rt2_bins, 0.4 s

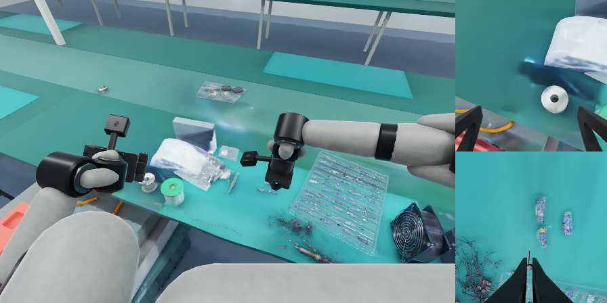R 455 -80 53, 1 0 -100, 94 -33 0, 5. L 454 330 166, 73 14 -66, -2 -97 -23, 89. Base. Camera 64 63 599, 70 0 -71, 0 -100 0

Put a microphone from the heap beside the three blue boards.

0 151 138 123 127 126 135 250 128 128 128 128 128 128 3 128 128 128
